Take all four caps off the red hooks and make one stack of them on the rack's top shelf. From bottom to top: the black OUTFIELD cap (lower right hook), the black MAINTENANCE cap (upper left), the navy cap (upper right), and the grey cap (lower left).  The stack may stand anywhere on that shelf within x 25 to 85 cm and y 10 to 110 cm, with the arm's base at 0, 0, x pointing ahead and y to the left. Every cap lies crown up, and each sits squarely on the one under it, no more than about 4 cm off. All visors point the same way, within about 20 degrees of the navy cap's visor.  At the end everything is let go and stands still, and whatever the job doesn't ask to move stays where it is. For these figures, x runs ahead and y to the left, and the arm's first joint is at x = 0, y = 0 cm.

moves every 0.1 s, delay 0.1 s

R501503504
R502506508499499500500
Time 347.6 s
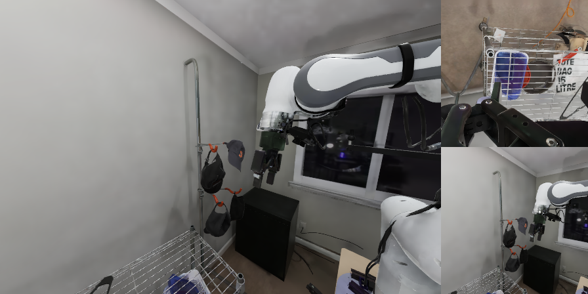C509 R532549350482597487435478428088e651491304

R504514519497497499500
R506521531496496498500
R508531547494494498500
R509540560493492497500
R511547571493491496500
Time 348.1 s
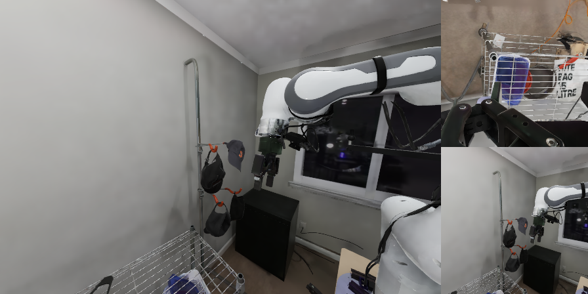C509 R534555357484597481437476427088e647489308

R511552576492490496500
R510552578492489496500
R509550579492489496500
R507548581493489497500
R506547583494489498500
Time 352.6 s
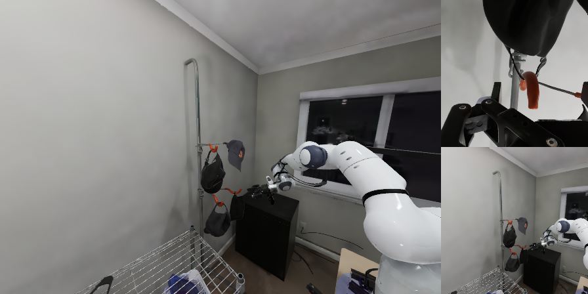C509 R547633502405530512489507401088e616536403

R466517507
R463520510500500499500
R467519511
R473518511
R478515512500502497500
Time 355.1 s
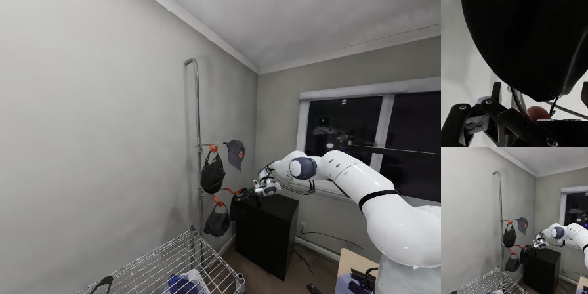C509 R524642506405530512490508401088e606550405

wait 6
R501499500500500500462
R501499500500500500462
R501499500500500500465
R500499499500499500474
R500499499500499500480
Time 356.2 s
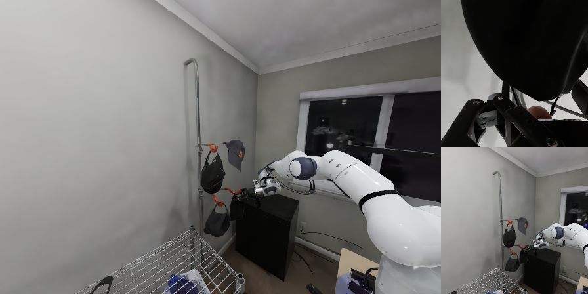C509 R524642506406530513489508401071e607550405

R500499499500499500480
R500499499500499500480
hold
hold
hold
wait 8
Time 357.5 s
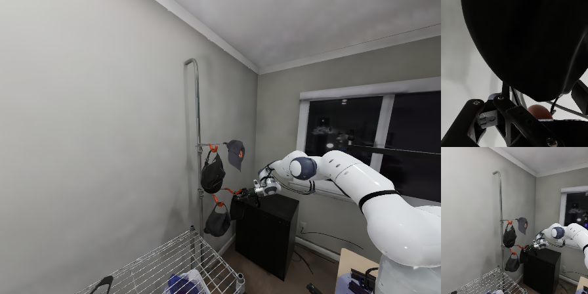C509 R524642506405530512490508401071e607550405

hold
R501497498
R502493497
R505487496
R507481495
R509477493
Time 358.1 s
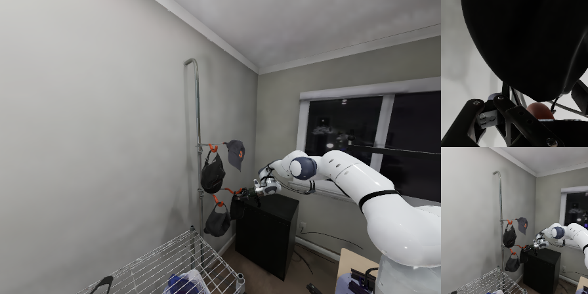C509 R525641506405530512490508401071e607549405

R510476490
R511475488
R512475485
R512476484
R512476483
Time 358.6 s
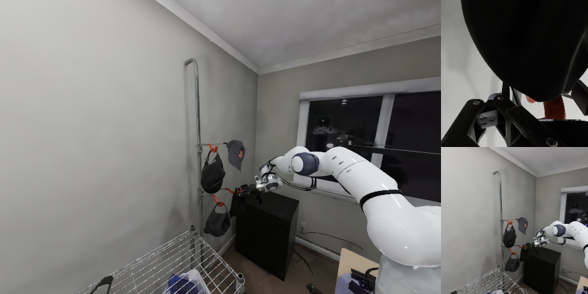C509 R527633506405530512490509401071e608543404

R512477484
R513477484
R514478484
R515478484
R521480484
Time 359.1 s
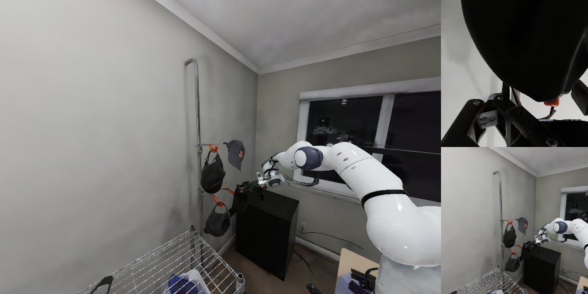C509 R531625505405530512490509401071e610536402

R527481483
R535482483
R541483482
R542484478499501499490
R541485473498501498490
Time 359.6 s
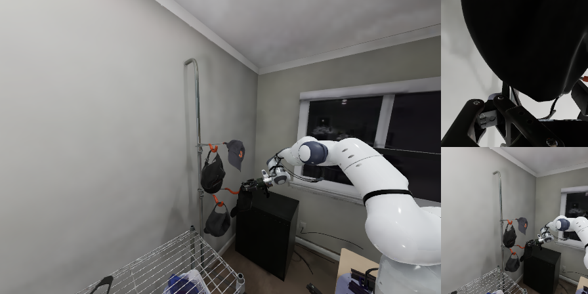C509 R541621504405530512490508401071e614530399

R527488456496501493490
R514490441495502489490
R500492422492502483490
R492495409490504477490
R488496400489505473490
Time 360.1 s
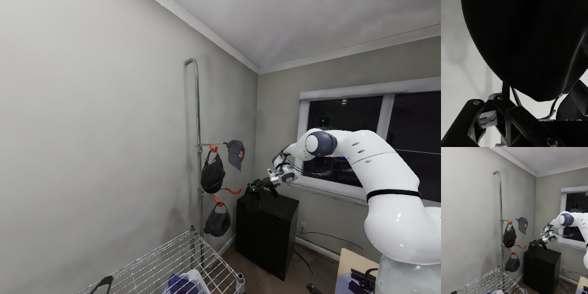C509 R549619491409539510490502400071e616517392

R489496395489505471490
R493496393489505471490
R498497394489505471490
R501497396489505471490
R502497398489505472490
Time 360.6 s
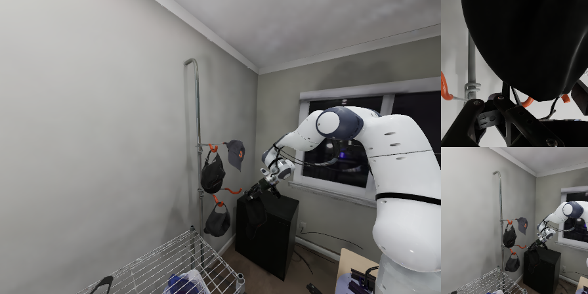C509 R541619455429571502485488402070e609497368

R500497400490506472490
R499497402491506472490
R493498406491507472490
R488498409492507473490
R480499415492509474490
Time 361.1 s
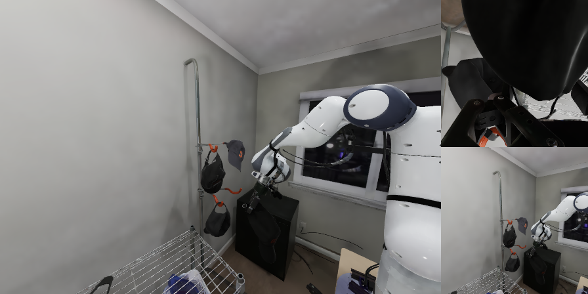C509 R536620421459591489474477406070e608488350

R472500420492511475490
R461502428491513476490
R453504433490514476490
R442505445489515478490
R432509456489516479490
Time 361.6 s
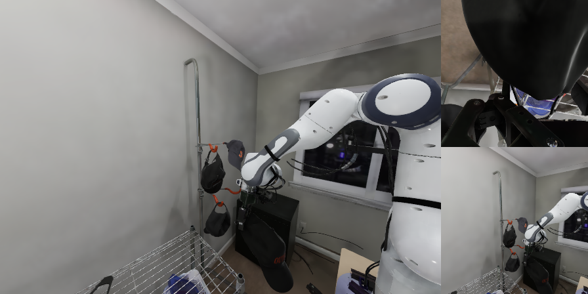C509 R524620395486597482455478414070e605488344

R422513468489517481490
R416517476489518481490
R412519485490518483490
R410520490491518484490
R418518495492516487490
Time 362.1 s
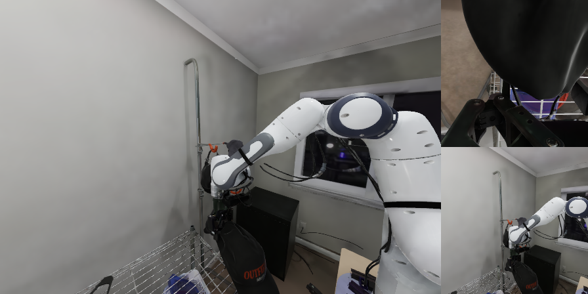C509 R495623382505596471429484432070e585499353

R426516498493514489490
R444512499495510492490
R458508500496506495490
R473504498497503497490
R484501497
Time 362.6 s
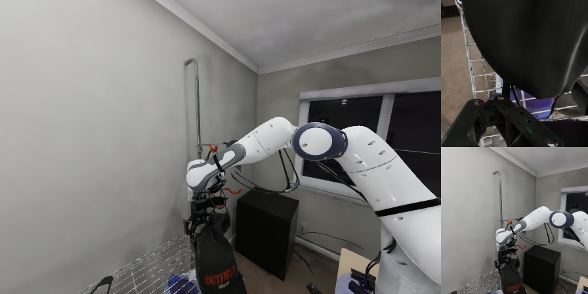C509 R478627383510593466418488444070e570513360

R490499495
R493498494
R495498493
R495498493
R496499493
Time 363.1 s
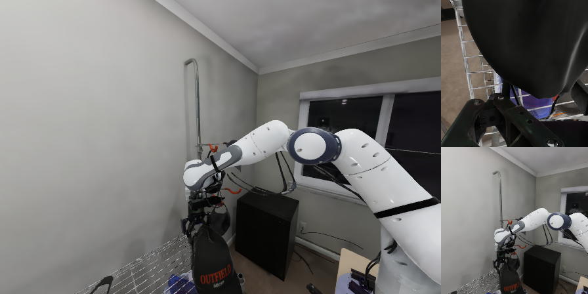C509 R475627383511593465417489445070e568517361

R497500495
R498501497
hold
hold
hold
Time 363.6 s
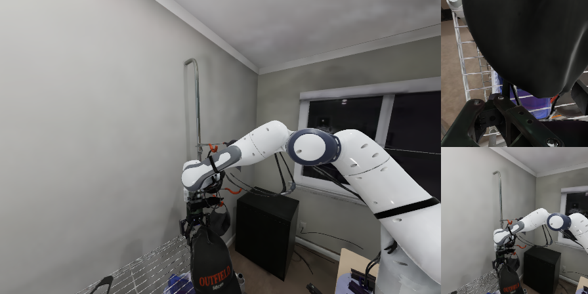C509 R474628382512593465418489444070e567517361

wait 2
R498503500
R495507500
R487520502500499501490
R480531503
R480543503501499502490
R481547502
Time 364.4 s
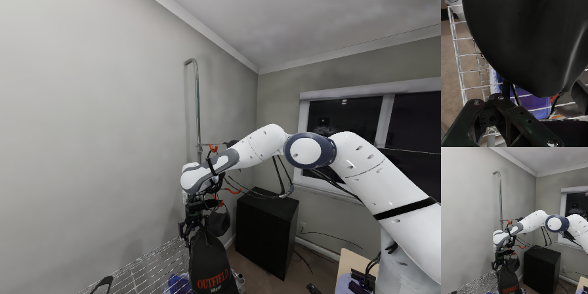C509 R472632382512592464418489444070e565521362

R485539503503499502490
R488534504503499502490
R490527505503499502490
R491523506503499503490
R492519506503499503490
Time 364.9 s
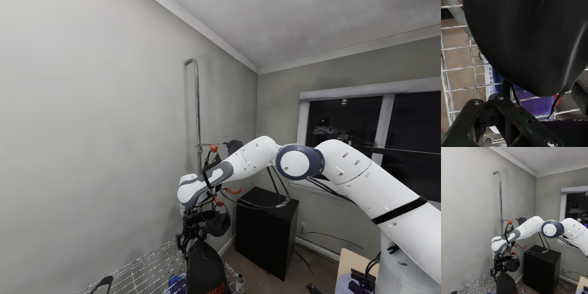C509 R470645381513592463418489444070e561530364

R493517505503499503490
R494515505503499503490
R494516504503499503490
R495515504503498502490
R495516504503498502490
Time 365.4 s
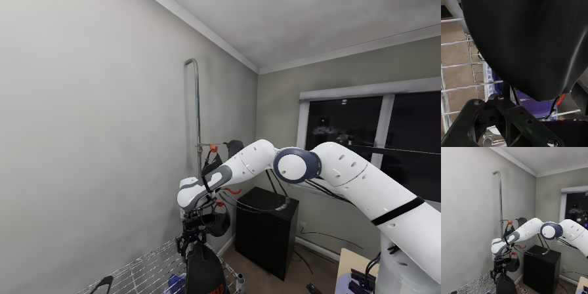C509 R469649382512592463417488445070e560532365

R495516504503498502490
R496516503503498502490
R496514503503498502490
R496511503504498503490
R496508503504498503490
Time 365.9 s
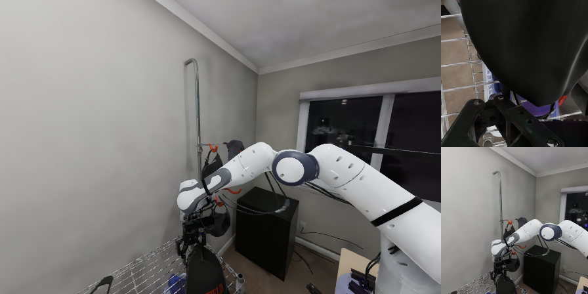C509 R469652382512592462417488445070e559534365

R496507503504498503490
R497506503503498502490
R497506503503498502490
R498506503503498502490
R499505503503499501490
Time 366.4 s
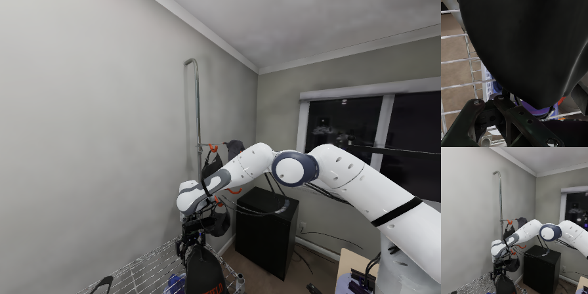C509 R468653382511593464418488444070e558535365

R501503503
R503500502
R503499502
R503498501
R503498500
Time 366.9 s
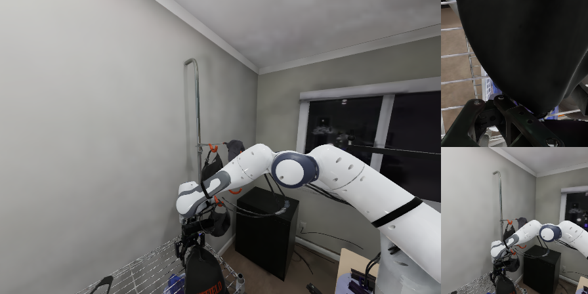C509 R467655383510593466418489443070e558535364

R503498499
R502497499
R502497499
R502497499
R502497499
R502497499499500500517
R502498498499500500517
R501498499499500500517
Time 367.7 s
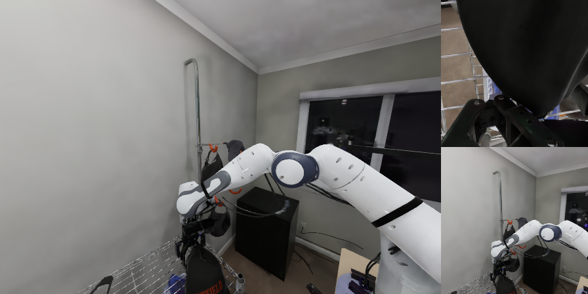C509 R468655383511594466418489443073e558535364

R500498499499500500510
R500499498
hold
R500500498
hold
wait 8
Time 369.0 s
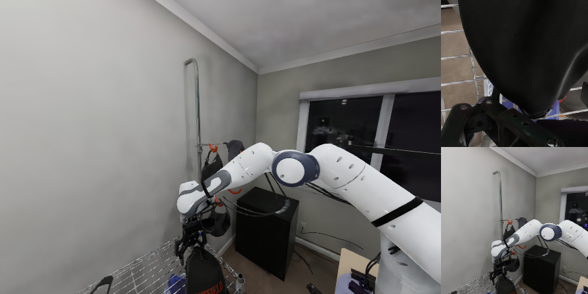C509 R468654383511593466418489443087e558534364

hold
R498496501
R498492503
R497481507
R495472511
R496465513501500501500
R497462513502501502500
R504457511507502503500
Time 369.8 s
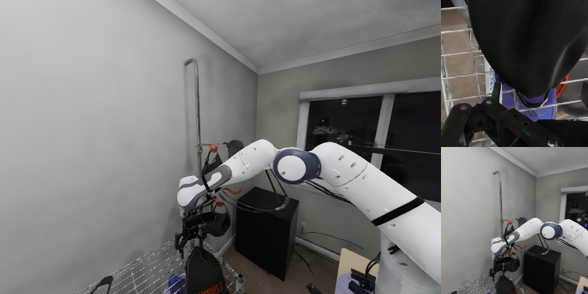C509 R468647385511593466418488443087e560531364

R512453508511503504500
R525443505519505506500
R535435506526507508500
R545427505532509509500
R552420502534510510500
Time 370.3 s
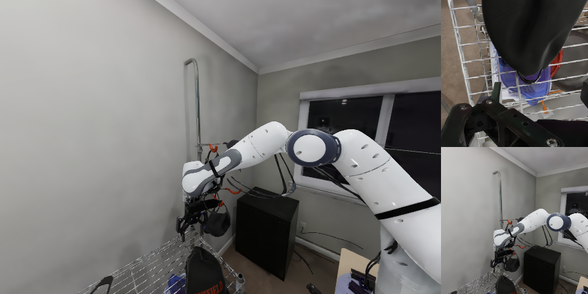C509 R469628389502598480418490444087e569515358

R555417502535510512500
R556417502535510514500
R552418507536511515500
R547418511536512516500
R537419518537513518500
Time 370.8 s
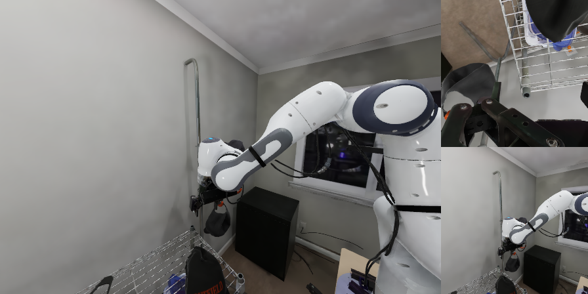C509 R487594395490595530412506453087e596490339

R528420524537513519500
R517424533537513520500
R509429539537513519500
R501435547537515518500
R495438553537516517500
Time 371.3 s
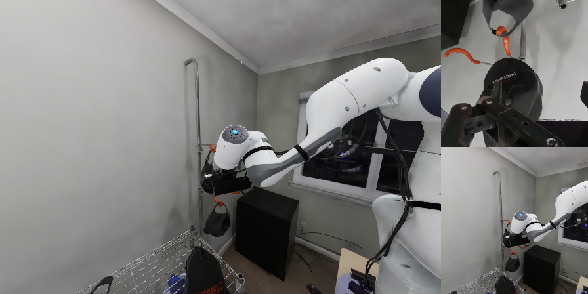C509 R496565410483565574404506473087e612484331

R486444557536516517500
R477448560535515516500
R471459554529513515500
R468470548524510513500
R469481535517507510500
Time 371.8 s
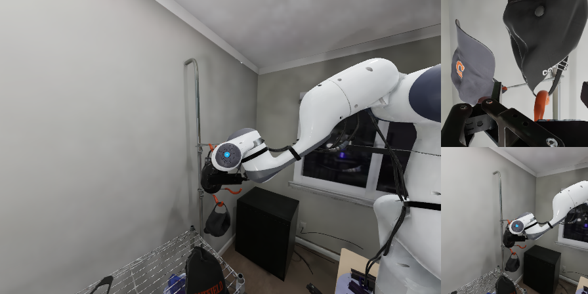C509 R497547429492528596400498493087e608485333

R472488525513504507500
R476493513508501505500
R479497506504499504500
R482499502502498503500
R483499500502498503500
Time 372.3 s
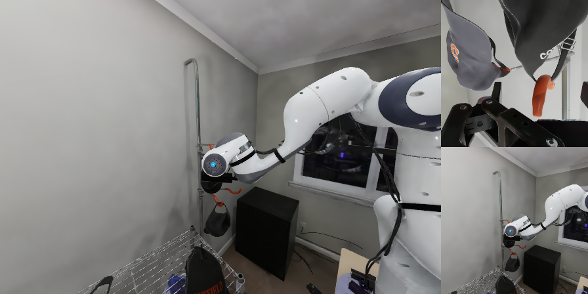C509 R493543437498515599400494499087e600488337

R484500500502498503500
R484501500501498502500
R487502500
R490502501
R494501501
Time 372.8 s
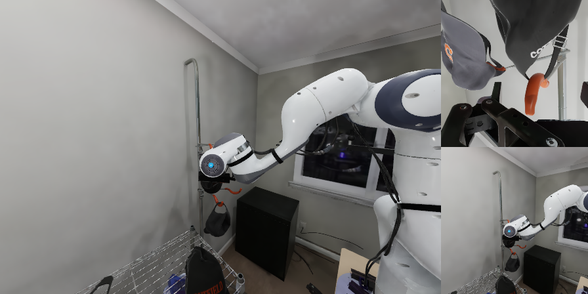C509 R490542437496514599400492498087e598488337

R498500501
hold
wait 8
R501501503
R500502508
R499504518
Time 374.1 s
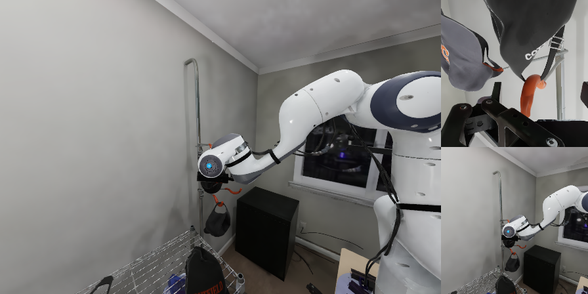C509 R489543437496514599400491498087e597489338

R496506527500500500500
R494509533
R491511537
R489511534500500500500
R488510530
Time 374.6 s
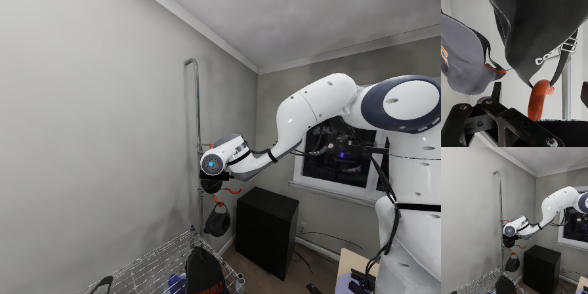C509 R491543446498513599400492499087e596490340

R488509526
R488508523
R490507518
R491506517
R491505515
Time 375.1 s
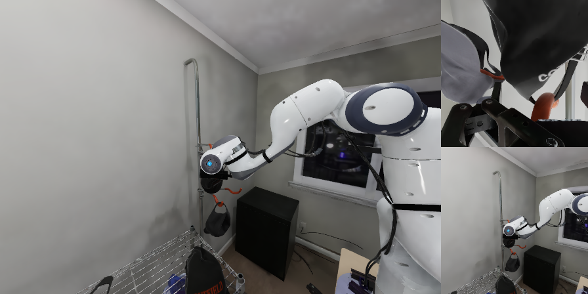C509 R490545454498513599400492499087e592492344

R491505515
R491505514
R491506514
R492506514
R492506513
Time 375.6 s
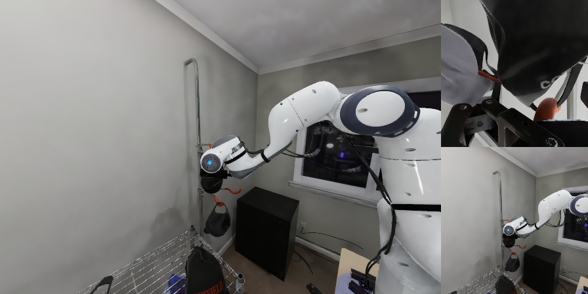C509 R490545457498513599400492499087e591493345

R492506511
R492505508
R492505506
R492504505
R492504505
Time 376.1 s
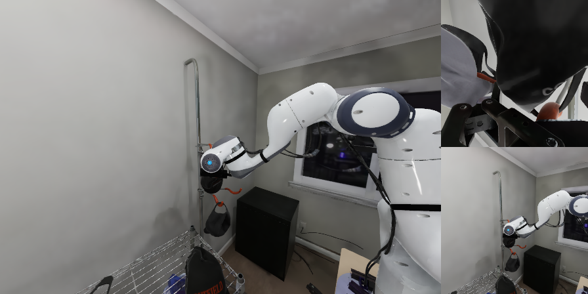C509 R489546459498513599400492499087e590493346

R492504505
R493504504
R495503503
R497502501
hold
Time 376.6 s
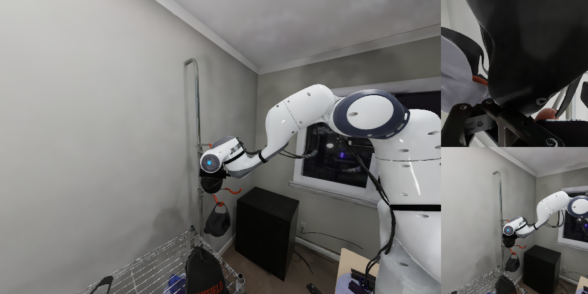C509 R488547460497514599400492498087e589494347

R499499498
R500498498
R501499499
R502499499
R503500499
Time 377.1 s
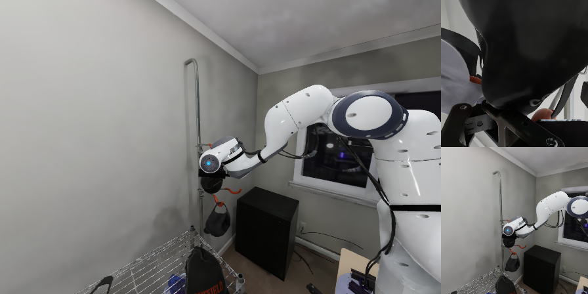C509 R487547460497513599400492498087e589494347

R502500499
R502500499
R502500499
R502500499
R502500499500500500461
R502500499500500500461
R502500499500500500464
R502500499500500500473
R502500499500500500483
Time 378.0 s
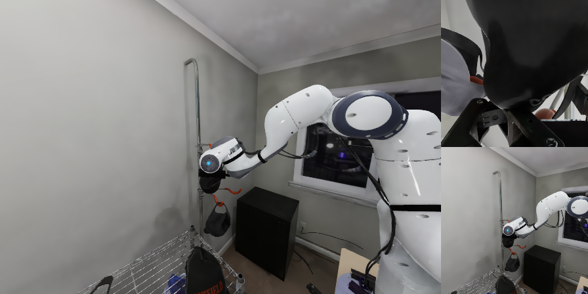C509 R487547460497513599400492498065e589494347

R502500499500500500484
R502500499500500500484
R502500499500500500484
R502500499
R502500499
R502500499
R502500499
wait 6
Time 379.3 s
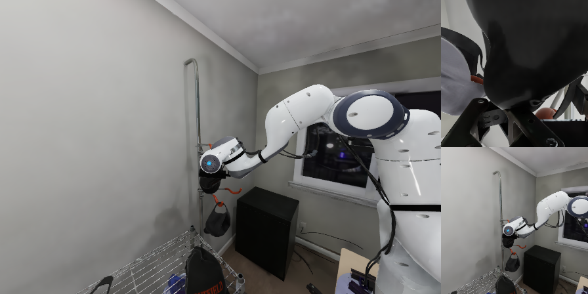C509 R487547460497513599400492498065e589494347

hold
R500499500500499500490
R500498500501497499490
R500497500502495499490
R500496501503492499490
R500495501503491499490
R500495501503491499490
R500494501502491499490
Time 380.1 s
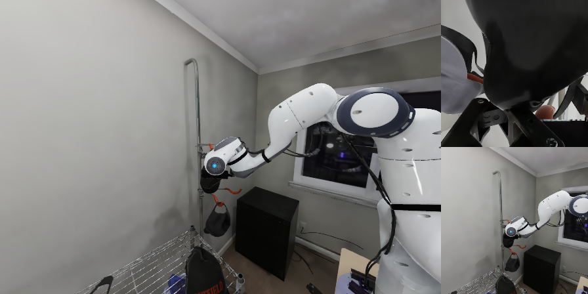C509 R487546460490510599401493491065e591493346

R500493501502490499490
R500493501502490499490
R500492501501490499490
R501492501501491500490
R501491501501491500490
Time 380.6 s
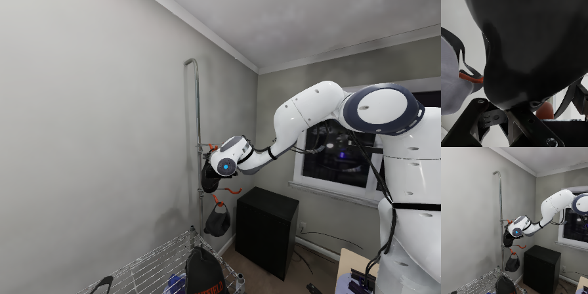C509 R487545459479508597402494479065e595491345

R501490501501491500490
R501490501501490500490
R501490501501490500490
R501489500501490500490
R502487499501491500490
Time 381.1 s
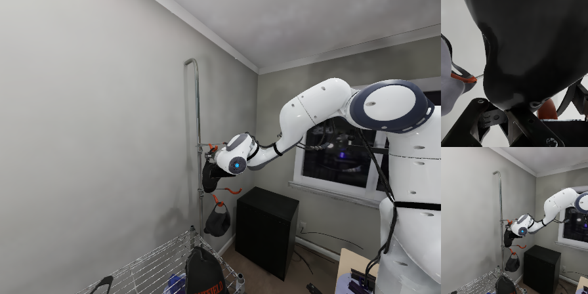C509 R487544458467508594406494468065e599489344

R502485498501491500490
R503482497500491499490
R503480495500491499490
R503478494499493498490
R503477493499495498490
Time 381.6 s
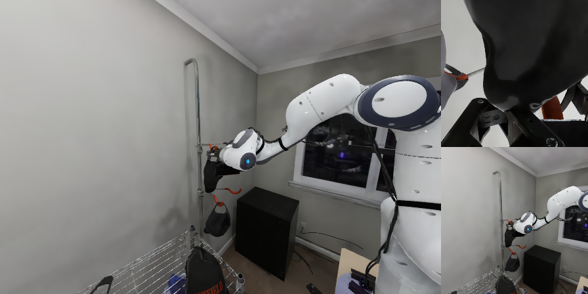C509 R489541456457509590410494458065e604487343

R503476493498498497490
R503477492498499495490
R503479492497501494490
R503480492497503494490
R504480492497504494490
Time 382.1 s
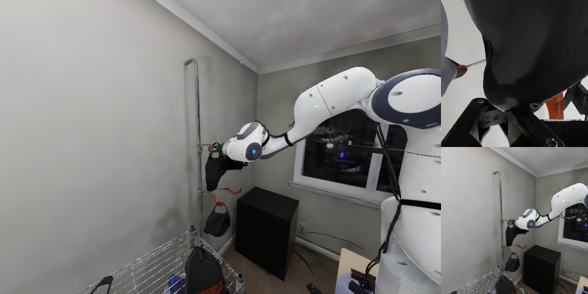C509 R491535453456514589410494457065e609486339

R503481491497505494490
R502481488497505494490
R502482487498505494490
R505481482498507494490
R509481478498510493490
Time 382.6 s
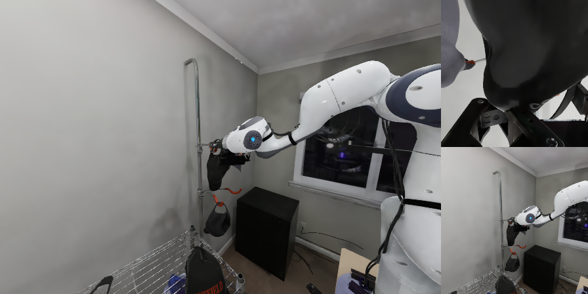C509 R493531449461521590408495462065e613485336

R512484471497513492490
R515487465495514491490
R512504464489511488490
R509519465483508486490
R505536469477504484490
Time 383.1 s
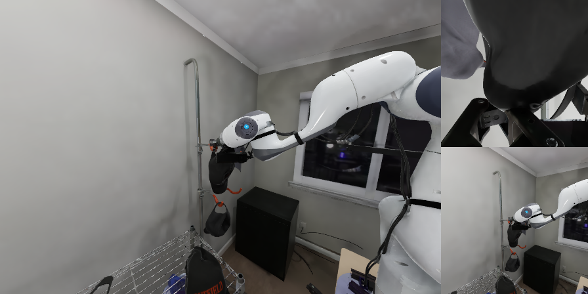C509 R498530436477535591403499476065e617484331

R500546473472502483490
R497552474470500482490
R493554475469498482490
R488557475468498481490
R484559476468498480490
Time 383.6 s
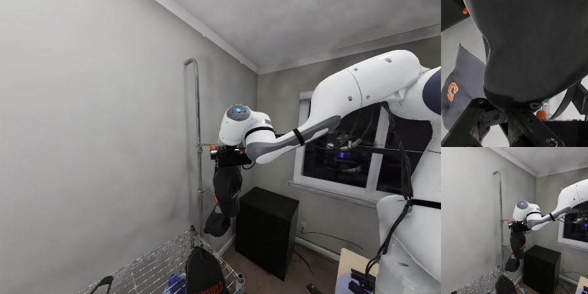C509 R501549425487566574403507477065e616484331

R478561477469499479490
R474564477469499478490
R471568477470500477490
R468571476471501475490
R465573476473502474490
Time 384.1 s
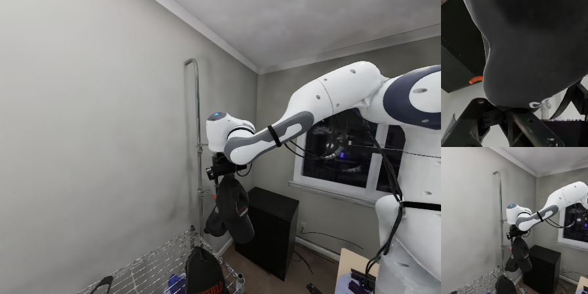C509 R501576413512591541406524474065e599489339

R462575475475503473490
R462568478478502476490
R463560481481502478490
R468544487485501484490
R472529490488501488490
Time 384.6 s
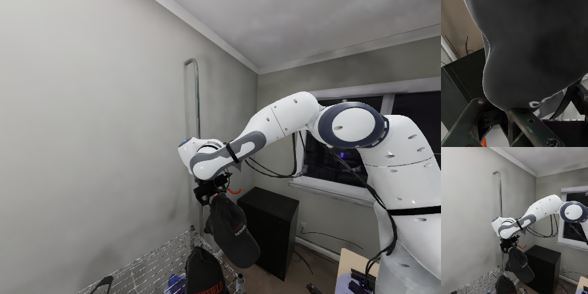C509 R496599405539590521414543473065e577502348

R477514493490500493490
R481504495492499497490
R484499495493498499490
R487498495494498499490
R489499494494498499490
